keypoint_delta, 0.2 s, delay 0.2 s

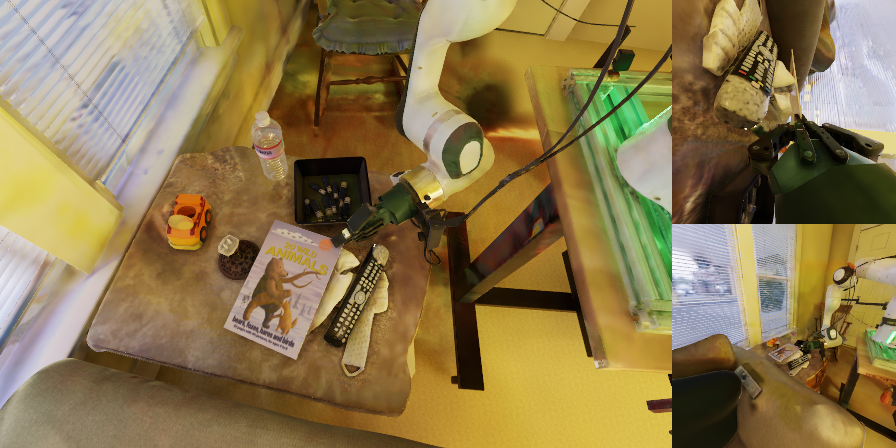R 5 626 280, -85 19 -49, -16 -98 -10, 5. Camera 721, 0 89 45, 100 0 0

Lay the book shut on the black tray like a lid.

R507468607517488469519497470
